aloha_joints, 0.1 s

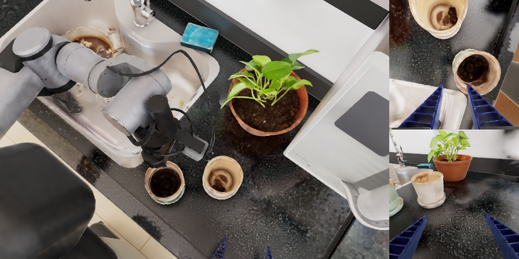R joints 68 -87 -2 -128 -57 -47 -98, 260 -317 86, 88 43 -19, 44 -90 1, 102. L joints -89 33 -49 -102 88 99 76, 306 -40 135, -1 -22 -98, -96 -26 7, 42. Camera 174 -227 971, 26 21 -94, 62 -78 0
[-1.546, 0.571, -0.862, -1.788, 1.540, 1.735, 1.322, 0.41, 1.185, -1.522, -0.043, -2.236, -0.993, -0.813, -1.706, 0.99]

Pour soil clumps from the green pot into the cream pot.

[-1.546, 0.571, -0.862, -1.788, 1.540, 1.736, 1.323, 0.41, 1.185, -1.522, -0.043, -2.236, -0.992, -0.813, -1.705, 1.00]
